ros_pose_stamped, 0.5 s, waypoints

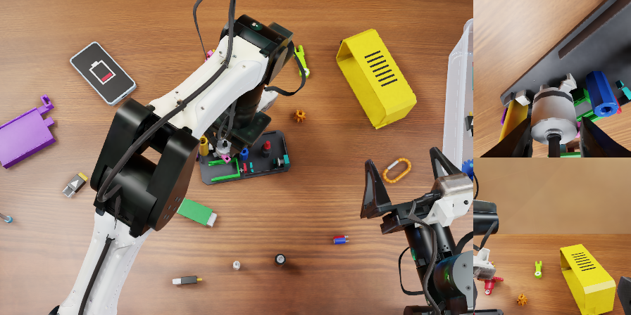R 242 -212 202, 98 20 0, 20 -98 -9, 95. L 324 38 47, -23 19 -96, -58 -82 -2, 30. Camera 19 35 906, 31 -2 -95, -1 -100 1
right_pose: {position: {x: 0.2422, y: -0.2118, z: 0.2017}, orientation: {x: -0.705, y: -0.042, z: -0.701, w: 0.103}}
right_gripper: {position: 0.0946}
left_pose: {position: {x: 0.3239, y: 0.0384, z: 0.0467}, orientation: {x: -0.943, y: 0.298, z: 0.137, w: 0.056}}
left_gripper: {position: 0.0302}

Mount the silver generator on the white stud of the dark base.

right_pose: {position: {x: 0.2422, y: -0.2118, z: 0.2019}, orientation: {x: -0.704, y: -0.042, z: -0.701, w: 0.103}}
left_pose: {position: {x: 0.3293, y: 0.0415, z: 0.0444}, orientation: {x: -0.942, y: 0.302, z: 0.130, w: 0.074}}
left_gripper: {position: 0.0002}
